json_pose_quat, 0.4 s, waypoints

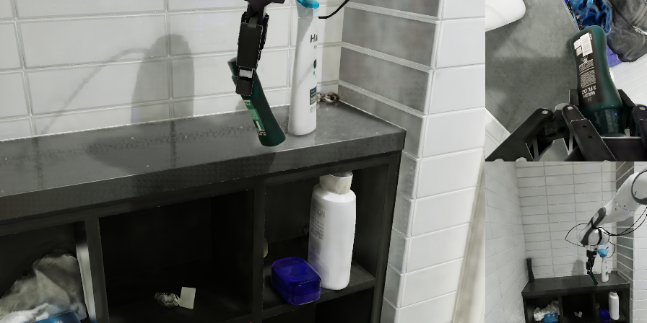R 728 -70 107, 11 7 -99, -57 82 -1, 42. Camera 245 499 294, 60 -70 -38, -76 -65 1
{"arm": {"position": [0.728, -0.070, 0.107], "rotation": [0.063, -0.300, 0.952, 0.015], "gripper": 0.042}}

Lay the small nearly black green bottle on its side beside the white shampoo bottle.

{"arm": {"position": [0.751, -0.056, 0.085], "rotation": [-0.112, -0.433, 0.888, -0.109], "gripper": 0.001}}
